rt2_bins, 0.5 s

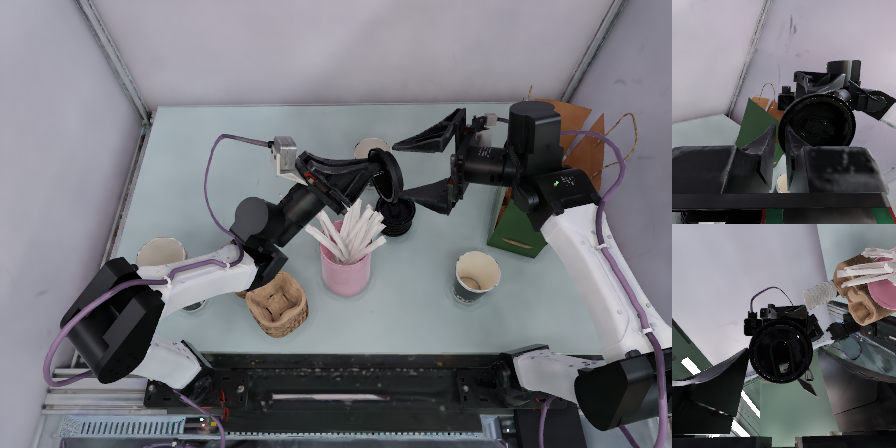R 264 -84 380, 37 88 -29, -35 -15 -92, 83. L 284 -28 369, 52 -72 46, -84 -33 43, 11. Camera -171 7 957, 50 3 -86, 1 -100 -3

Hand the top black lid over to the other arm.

0 127 129 127 128 127 127 0 128 128 128 128 128 128 231
